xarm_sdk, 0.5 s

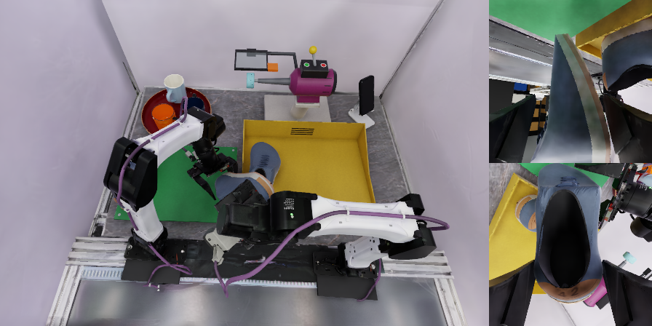R 94 16 267, 48 36 -80, 53 61 59, 78. L 181 100 137, -39 -29 -88, 67 -74 -5, 83. Camera -165 19 903, 50 2 -86, 7 -100 2
right.set_servo_cartesian([94.3, 16.3, 267.2, 143.6, 5.8, 135.0])
right.set_gripper_position(799)
left.set_servo_cartesian([180.7, 99.7, 137.3, -176.7, 28.8, 43.7])
left.set_gripper_position(846)

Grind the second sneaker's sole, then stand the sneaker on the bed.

right.set_servo_cartesian([94.0, 16.5, 267.3, 143.6, 5.8, 135.2])
right.set_gripper_position(391)
left.set_servo_cartesian([178.2, 93.0, 140.0, -177.6, 30.1, 43.2])
left.set_gripper_position(425)
